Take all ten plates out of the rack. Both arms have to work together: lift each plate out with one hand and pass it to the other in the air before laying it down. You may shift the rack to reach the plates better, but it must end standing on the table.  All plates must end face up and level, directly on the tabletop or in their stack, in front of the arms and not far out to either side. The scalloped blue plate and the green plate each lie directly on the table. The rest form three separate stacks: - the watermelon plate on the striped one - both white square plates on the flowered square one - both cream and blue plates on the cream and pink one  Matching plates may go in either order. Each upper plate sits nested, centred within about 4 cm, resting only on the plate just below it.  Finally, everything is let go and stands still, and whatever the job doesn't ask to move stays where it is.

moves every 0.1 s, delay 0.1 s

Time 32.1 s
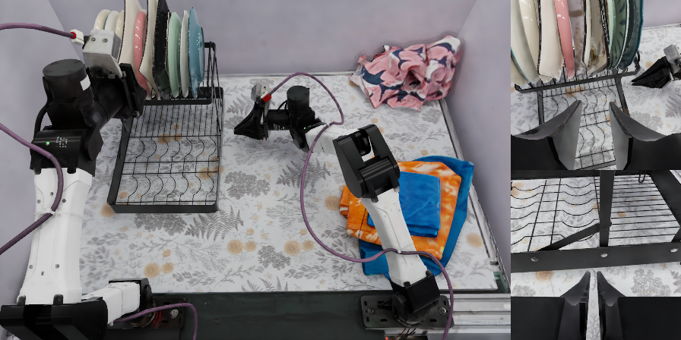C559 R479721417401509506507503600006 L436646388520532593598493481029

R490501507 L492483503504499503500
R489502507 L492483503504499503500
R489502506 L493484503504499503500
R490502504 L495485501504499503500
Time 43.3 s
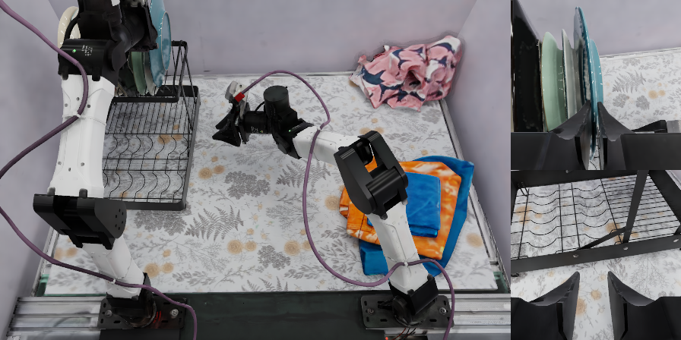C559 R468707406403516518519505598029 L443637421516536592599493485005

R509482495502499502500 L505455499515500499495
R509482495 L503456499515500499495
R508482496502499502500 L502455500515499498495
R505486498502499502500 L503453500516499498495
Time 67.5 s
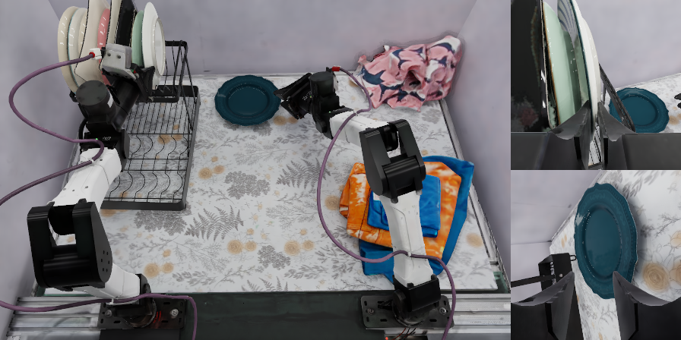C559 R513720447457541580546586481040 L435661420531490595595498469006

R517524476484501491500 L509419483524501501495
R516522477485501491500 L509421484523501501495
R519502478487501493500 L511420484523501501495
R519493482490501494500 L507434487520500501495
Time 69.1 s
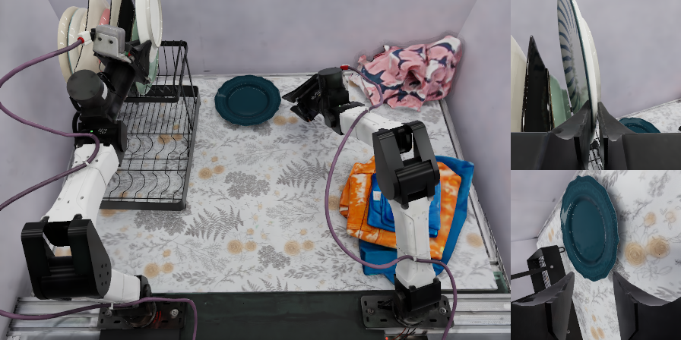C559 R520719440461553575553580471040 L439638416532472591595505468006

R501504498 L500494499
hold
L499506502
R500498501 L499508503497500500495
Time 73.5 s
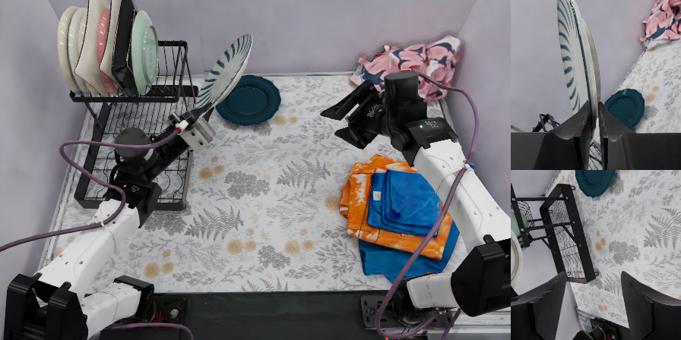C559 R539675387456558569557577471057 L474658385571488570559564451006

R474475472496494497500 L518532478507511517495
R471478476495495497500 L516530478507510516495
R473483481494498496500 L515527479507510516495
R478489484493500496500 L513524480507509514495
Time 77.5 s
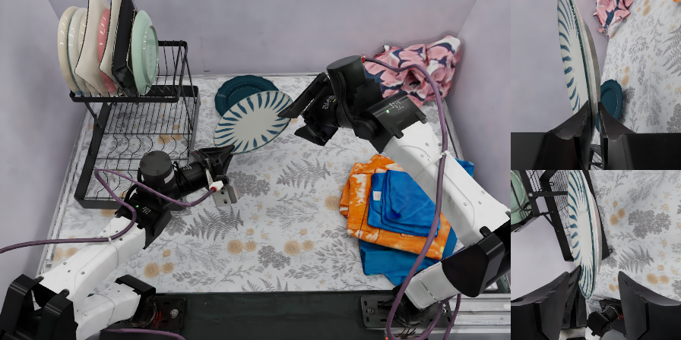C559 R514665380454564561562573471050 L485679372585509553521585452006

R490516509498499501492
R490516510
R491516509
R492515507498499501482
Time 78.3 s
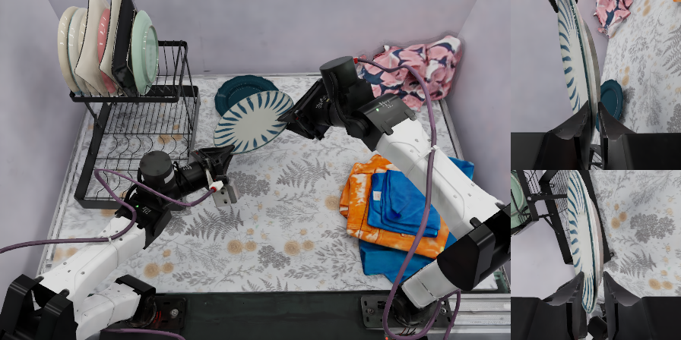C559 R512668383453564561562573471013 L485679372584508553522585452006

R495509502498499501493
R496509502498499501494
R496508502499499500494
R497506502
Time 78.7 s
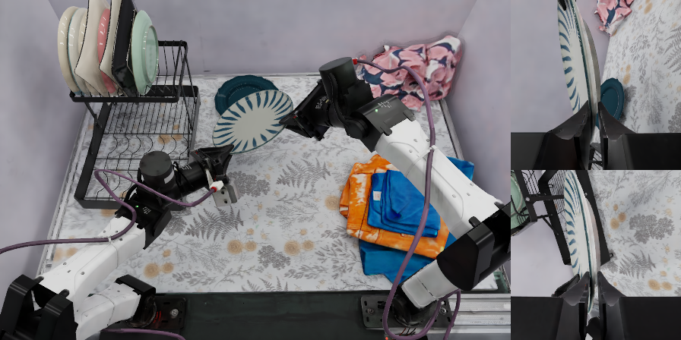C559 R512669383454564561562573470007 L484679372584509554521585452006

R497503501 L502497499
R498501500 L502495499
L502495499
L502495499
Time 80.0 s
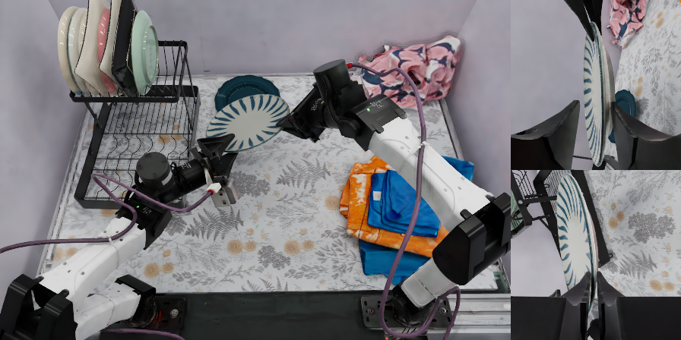C559 R510673385454566559561572467005 L486673371586499551525588459040

R500479498504499500495 L475536488489496506512
R501477499504499500495 L462536482488496506517
R503473502506500501495 L454538482486494506509
R509476506506502499495 L462544490483494507506
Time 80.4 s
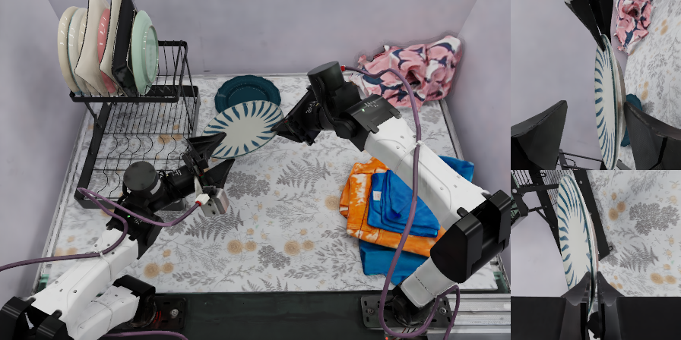C559 R507673382451567555561572467005 L481668365587493548526590465063

R512479506506503498495 L465553500478492503500
R512479506506502498495 L465558511473491498500
R509471507508502501495 L473567515469492499495
R505466509511502504495 L472565521466491492495
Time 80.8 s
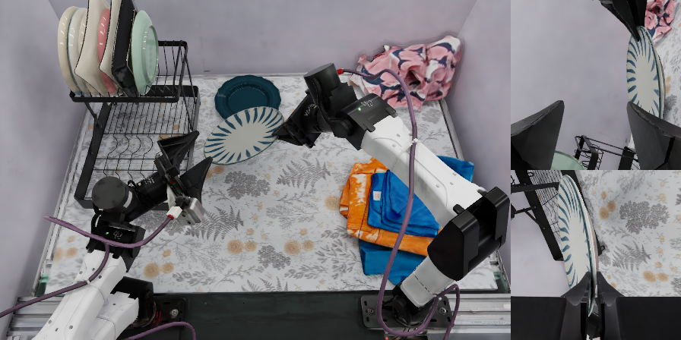C559 R508677381455572553565567464005 L470662362585485551531592475066

R502468510512503506495 L473556524466490486500
R496482508513504508495 L466555532465488480500
R490494507513505510495 L461553538464486476500
R485507506514506512495 L463550537465487475492
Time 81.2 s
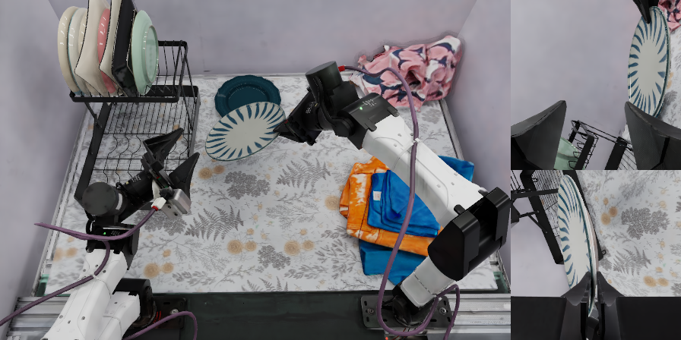C559 R509677383455570556564569466005 L463663366580479557543585471062

R479512507514508514495 L464545534467487474492
R479500508515507515495 L472543528470489479495
R477494511517508517495 L469544530469487477500
R476490515519509520495 L464544534469485475500
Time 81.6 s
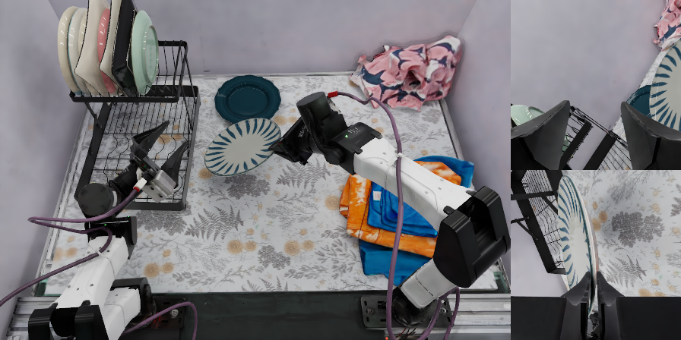C559 R506692382457568559562570465005 L456662372573471562558574466054

R479483516518509519495 L464548535468485477500
R481487514517508518495 L459548539467484474493
R480488515516508518495 L456547541467483471493
R481496516515508517495 L452544543467482468491
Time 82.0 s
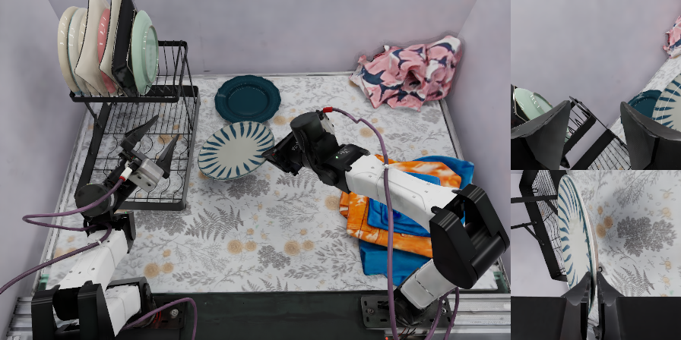C559 R502699382455559566555577469005 L450661376565464567570562465050

R482505514513507515495 L450540544468481467500
R486509513510506512495 L448537545469481466493
R489508512509505511495 L446534546470480465495
R491494512509505511495 L455539540471483471500
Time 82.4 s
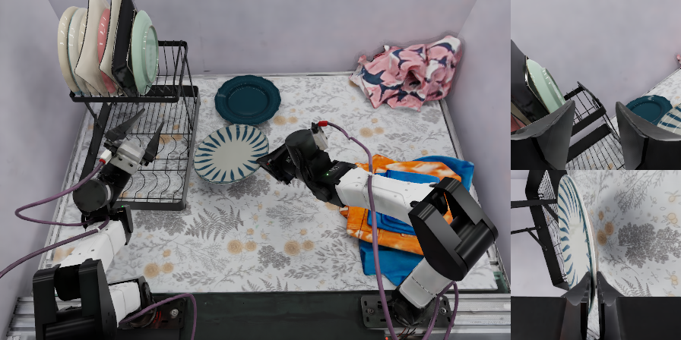C559 R499709383454555570551581471005 L441660383550458576584542467042

R491490512510504511495 L458544540471485473500
R491488511510504511495 L461548540472486476500
R491489510509504510495 L462551541472486478500
R493493508507504509495 L465553540473487481500
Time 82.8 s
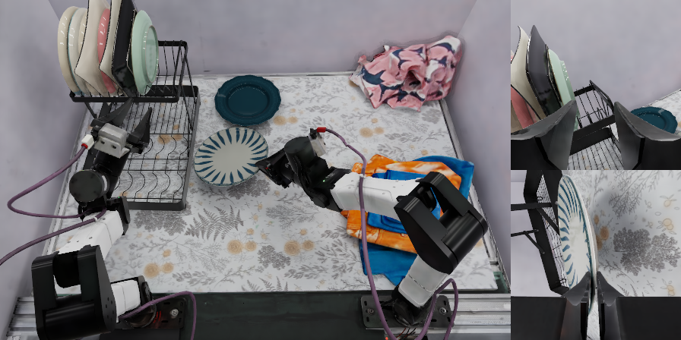C559 R498713384454552572549582472005 L435657388539454580592526470040

R493493507506503508495 L470552537475489484500
R494491507507503509495 L473552535475490487500
R494489507507503509495 L474553534476490488500
R494488506507503509495 L475552531476491489500
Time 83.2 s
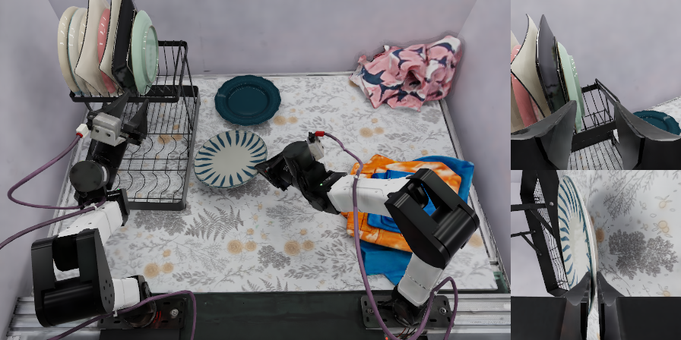C559 R497717384454552572549583472005 L432657393534454582594520472040

R494487506506503508495 L476553531476491490500
R494486507506503508495 L477554531476491490500
R494487506506503508495 L477554530476491490500
R494485506506503508495 L478554527476491490500
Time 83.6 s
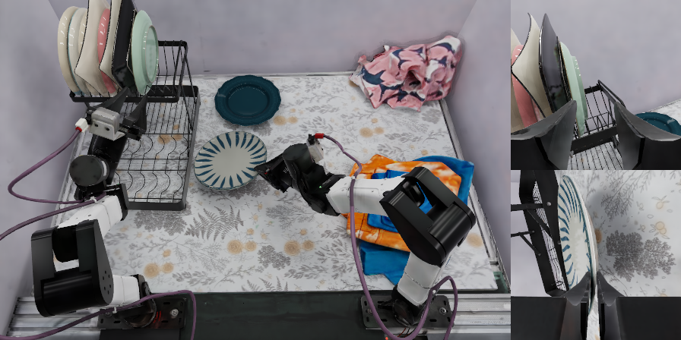C559 R497719385454551572549583472005 L431657396534454582594519472040

R495485506506503508495 L479554524476491490500
R495483505506503508495 L479553522477491490500
R495483505506503508495 L480553522476492491500
R496483505506503508495 L480554522476492491500
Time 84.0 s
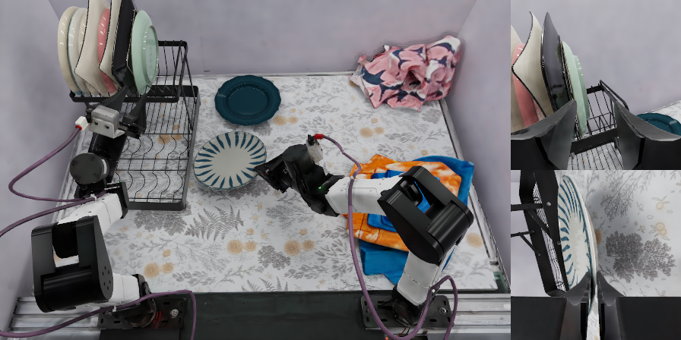C559 R497719385453551573548583473005 L431657397533454582594518473040

R496483505505503507495 L481553521476493491500
R496484505505503507495 L484548518478493492500
R496484506505502506495 L488542514480495493500
R497486505504502505495 L493536510483497495500
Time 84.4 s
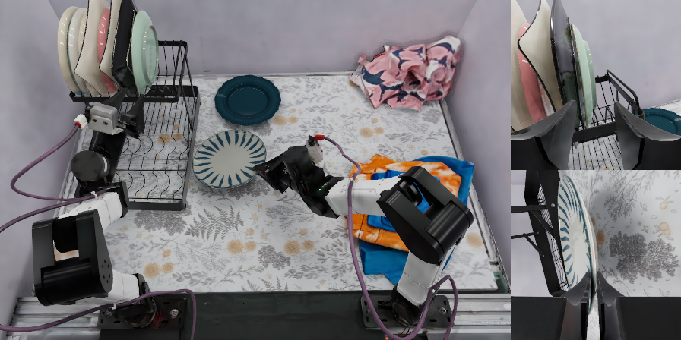C559 R497718385453548574545585473005 L427662400526458587596512477040

R498490504503501503495 L497533508485499496500
R499494502 L499528506487501497500
R500498500 L501524505489501498500
L501521503491501499500
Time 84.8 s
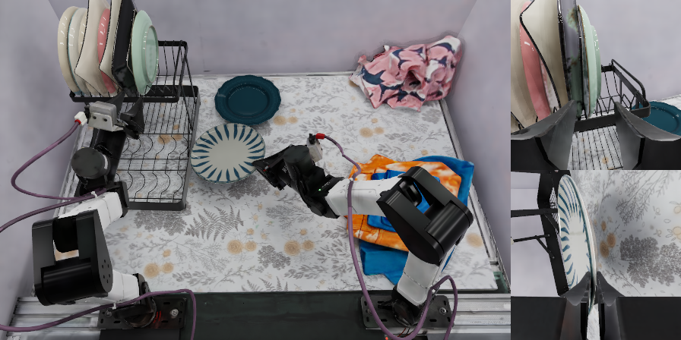C559 R496715386453544576542588475005 L425666402523464590597508479040

L502516502493501499500
L502511501496501500500
L502507500
L502503499
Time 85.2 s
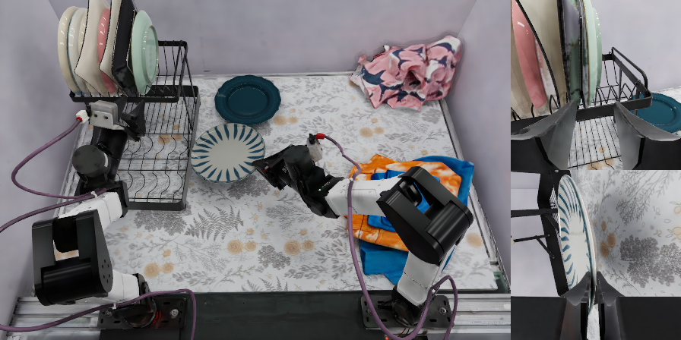C559 R496715386453544576542588475005 L425670403522469592597505478040

L502502499
L502500499
L502499499
L502498499
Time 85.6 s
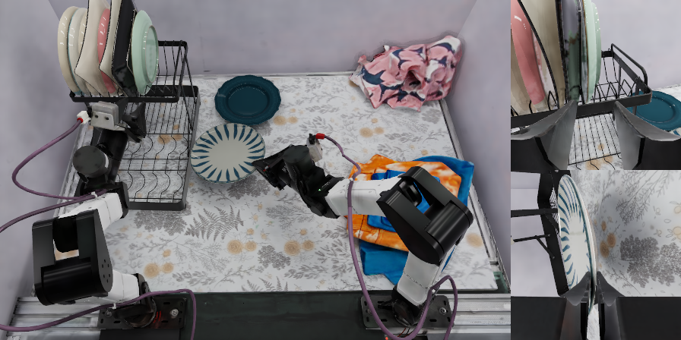C559 R496715386453544576542588475005 L425671403523470593597505478040

L501498499
L501498500
L501497500
L500497500
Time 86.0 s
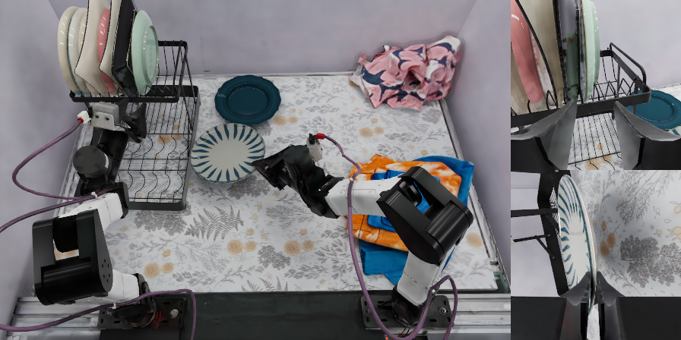C559 R496715386453544576542588475005 L426672403523471593597505477040

L500496500
L500496500
L500497500
L500498500
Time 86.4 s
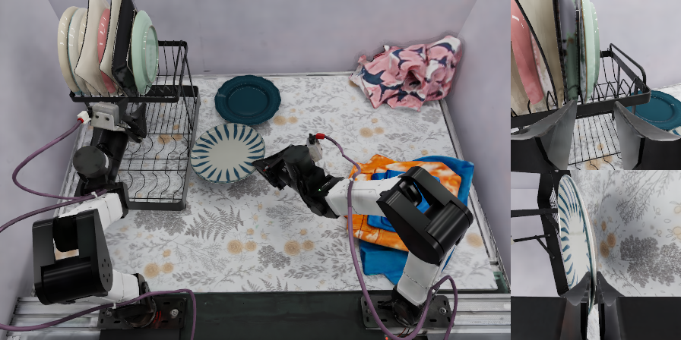C559 R496715386453544576542588475005 L426671403523470593597505477040

hold
hold
hold
hold
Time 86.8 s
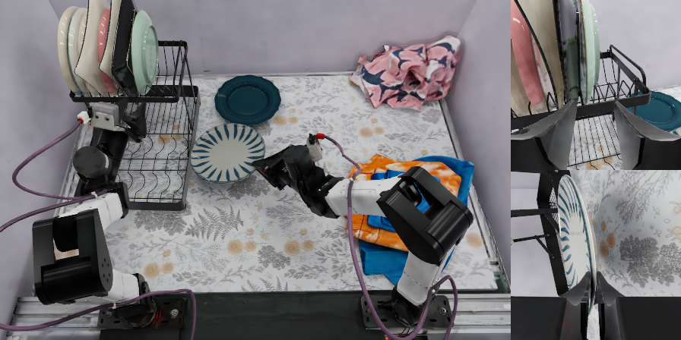C559 R496716386453544576542587475005 L426671403523469592597505477040

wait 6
R500507501 L501498504
R500514502501502500495 L501496509
R500525504501503499495 L501494514
R499535506502505499495 L501490519
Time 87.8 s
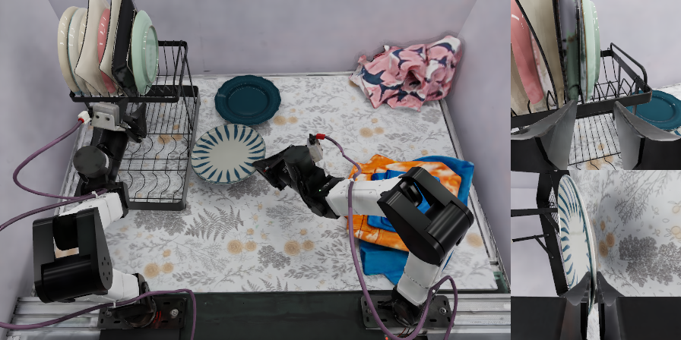C559 R496716386453544576542587476005 L426672403523470593597505477040

R500542509502506499495 L503488519
R502545510502507498495 L503490518
R504538509502507499495 L503492517
R503528510503506501495 L503493517
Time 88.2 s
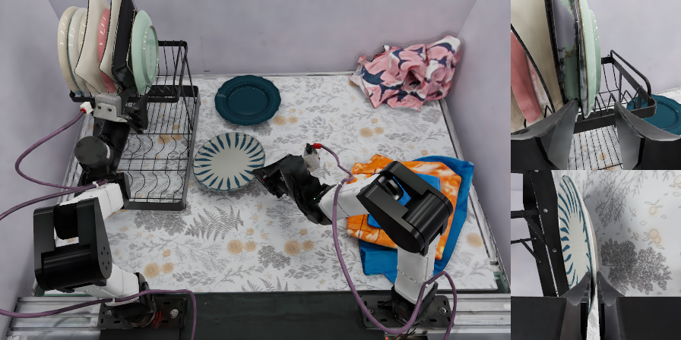C559 R496727386456546577544586474005 L427669408525469592597507476040

R502521508503505502495 L504493517
R502520507503504503495 L504493518
R502522505502503502495 L504493518
R503525504501503501495 L503493518
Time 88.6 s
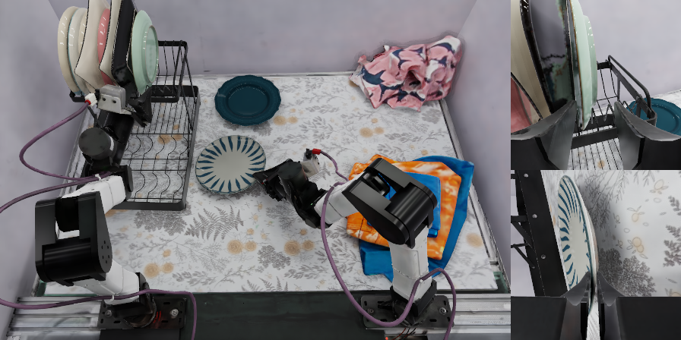C559 R496732387457544579544587475005 L429668412526469591597507475040

R504526503500503501495 L501494515498498499500
R506528501499503500496 L499494513499497499500
R507527500498503499496 L495495510499497499493
R507527499497503498495 L492495508499496499493
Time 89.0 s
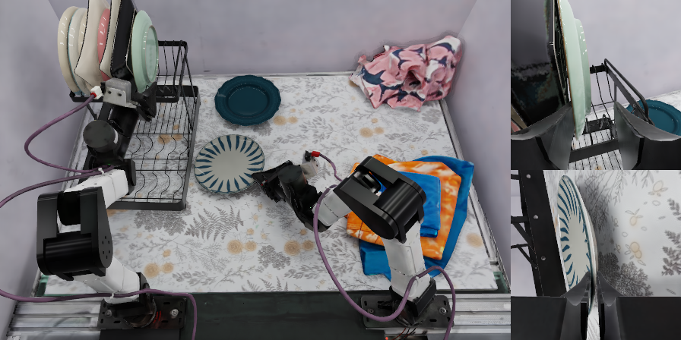C559 R495734388456540580541589478005 L431667415527470591596507474038

R507523500497503497514 L490495507499497498479
R506521500496503497506 L491495506499498499483
R506518500495503495522 L493495504499499499480
R507519499493503492513 L496496502499501499491
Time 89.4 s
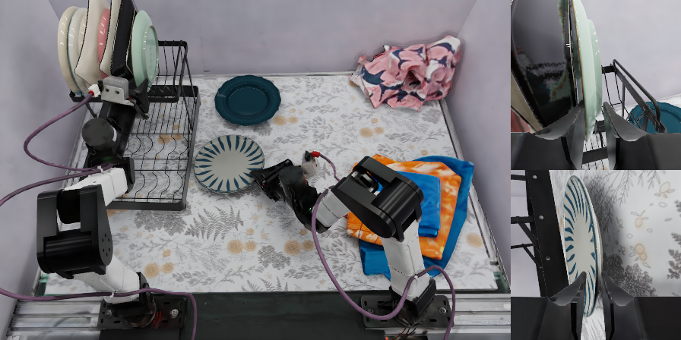C559 R494733389455538581539590479015 L429667416523469592597507478016

R509517498491503487523 L498495501499502498486
R512515497489503483512 L500494501499503498490
R515514495489503483510 L501487501499505497490
R519519493489503482500 L501480500499507496490
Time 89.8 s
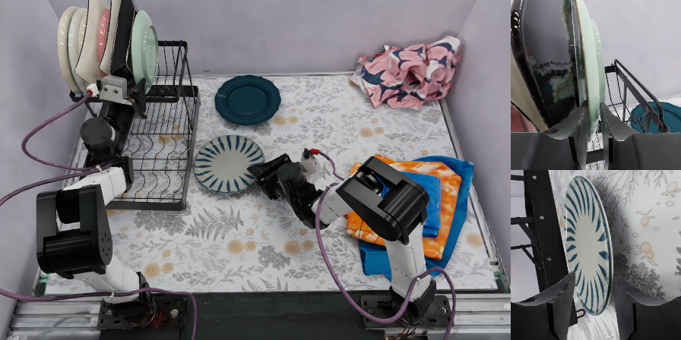C559 R494730389456541580541589477038 L428667417524470592597507477010

R523528490489503483500 L502468500499508495490
R524532489490502484500 L504457500500509495491
R525529489491502486500 L506445498502508496492
R527527488492502487500 L506435495504507497492
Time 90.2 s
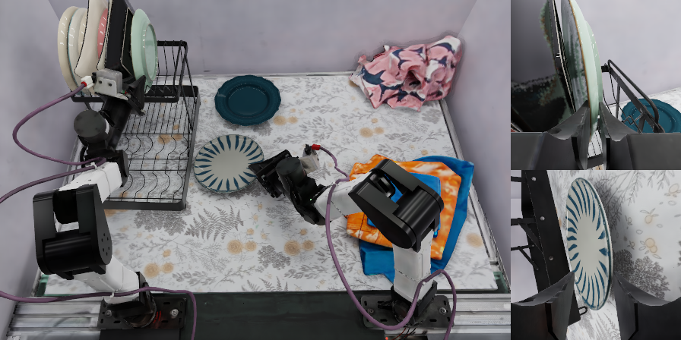C559 R495728388459545579544586475040 L429666418530474592595503470008

R530519485492502488500 L508425491508506498493
R527523486492502488500 L507428490510504498494
R529518486491502487500 L509420487514503499494
R528532488489502485500 L507424486516502499494
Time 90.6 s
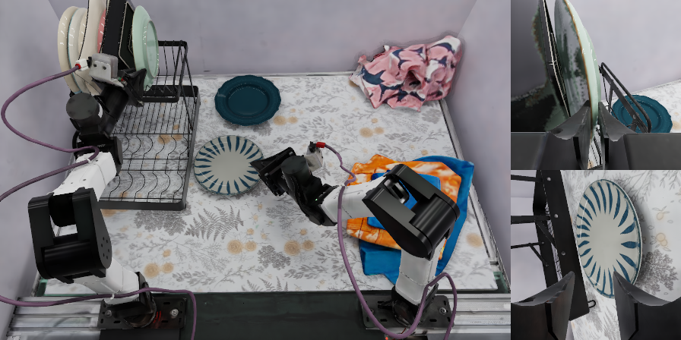C559 R497720387457541581542588478040 L430662420534481592594498465007

R528545487487502483500 L506426485518501500494
R526552488487502483500 L506429484519501500494
R525557488486501483500 L505430484520501501494
R524555489487501483500 L505430484520501501494
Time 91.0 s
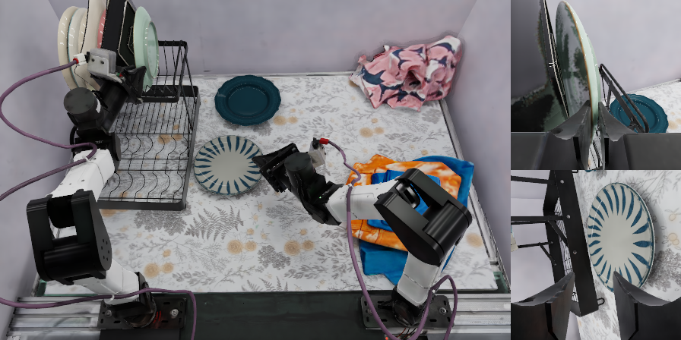C559 R498716386457539582541589479040 L430661420534483592593496465007

R523553489487501483500 L505430484520501501494
R527536486488501485500 L510418483521501501494
R522529486489501487500 L509428485519500502494
R523507485491501490500 L511433487517499502494
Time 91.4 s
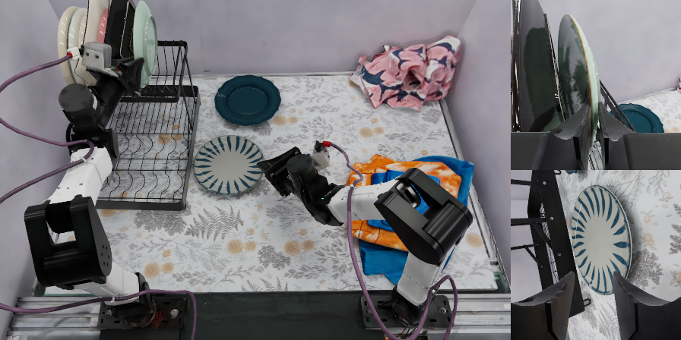C559 R502722385461546580547584474040 L432650418536475590593498462007

R517492488494500494500 L506456492511498501494
R516485489496500496500 L502469498507497501494
R512496491496500496500 L498480501505496500494
R509510491494499495500 L495486501505495500494
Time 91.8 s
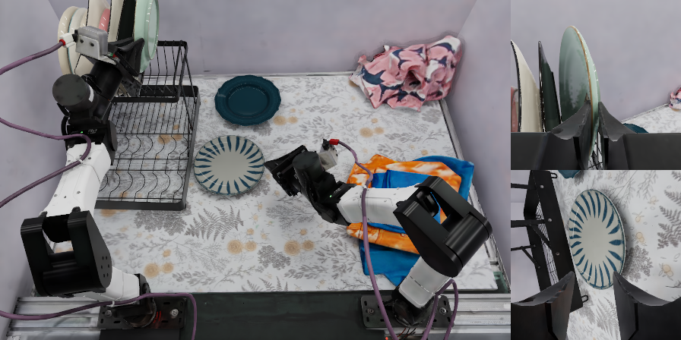C559 R506716383463548580548583473040 L436636415539467586591502459006

R507517491493499494500 L493493502503495500494
R506516492493499495500 L494497502503495500494
R505514493494499495500 L494497502503496501494
R504513493495499496500 L495496501503496501494
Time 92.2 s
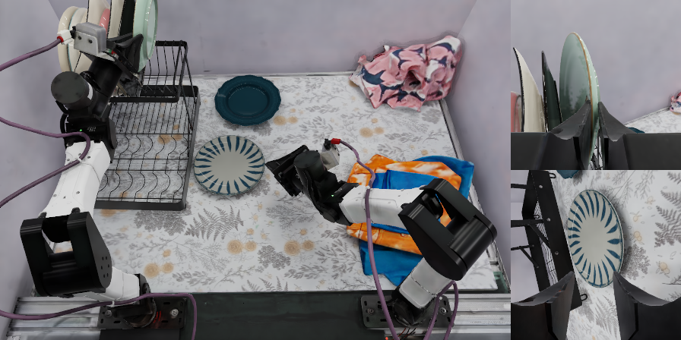C559 R507717383464549579550582472040 L436634415538466586592502460006

R504510495496500497500 L495496501503496501494
R502507496497500498500 L496497501503497501494
R502504498 L496497500503497501494
R501502499 L496497500503498502494
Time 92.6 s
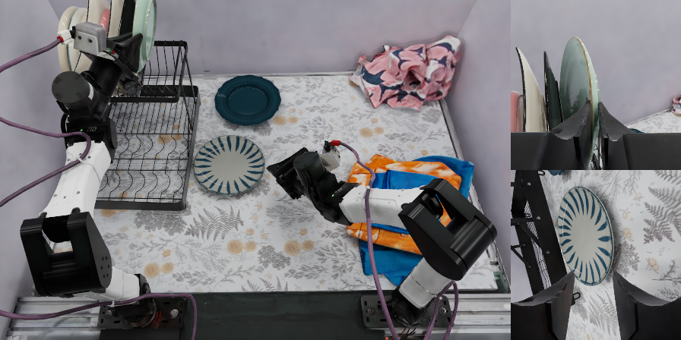C559 R508719381465553577553579469040 L436634415537466586592501461006

L496497500503498502494
L496498500502498502494
R499498501 L498498500
R499498501 L498499500
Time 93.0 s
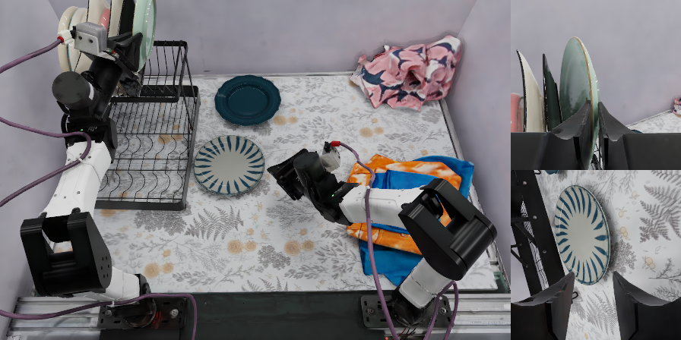C559 R508720381465554576553579468040 L436633415537465586592503462006

R499498501
R499498501
R499498501
R499498501
hold
R499498501
R499498501
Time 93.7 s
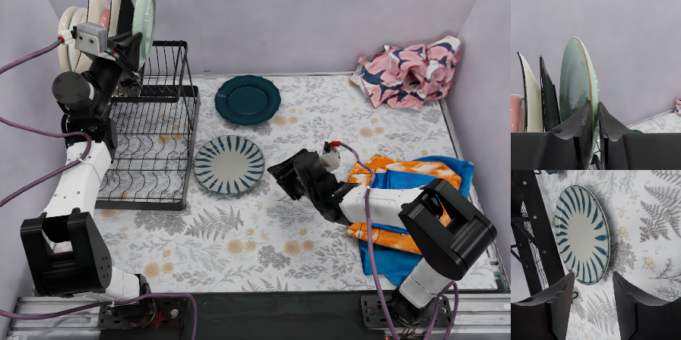C559 R508720381465554576553579468040 L436633415537465586592504462006

hold
hold
hold
hold
